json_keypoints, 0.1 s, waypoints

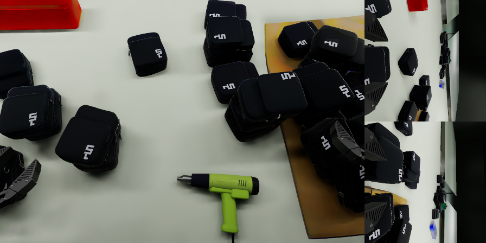R 382 -348 283, 92 27 -28, 27 -96 -2, 72. L 277 420 265, 89 -35 -29, -36 -93 2, 72. Camera 160 47 779, 39 1 -92, 3 -100 0
{"right": {"points": [271.6, -379.9, 316.0, 369.9, -303.6, 283.7, 394.8, -392.4, 281.7]}, "left": {"points": [170.0, 462.4, 299.7, 260.1, 377.0, 266.5, 293.5, 462.6, 264.4]}}

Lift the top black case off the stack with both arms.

{"right": {"points": [302.6, -392.9, 324.3, 403.2, -339.0, 284.7, 411.9, -365.5, 280.7]}, "left": {"points": [214.6, 333.8, 311.3, 316.6, 278.6, 277.5, 325.3, 303.7, 273.5]}}
